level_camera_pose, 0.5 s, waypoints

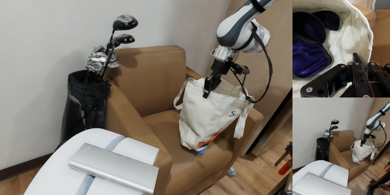R 328 399 657, -19 96 -19, -71 -27 -65, 8. Camera 536, 7 56 83, 99 -12 0
R582600414481596481429473435008

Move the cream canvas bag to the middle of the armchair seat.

R565602403483597486428477435000
